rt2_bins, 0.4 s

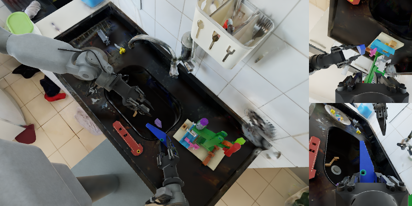R 405 -97 294, 53 75 -40, 75 -19 63, 35. L 429 11 380, 20 -87 -46, 85 38 -36, 29. Camera 293 -157 1080, 23 25 -94, 73 -68 0

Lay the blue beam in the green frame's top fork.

0 139 139 140 138 103 134 255 126 126 119 120 147 145 174
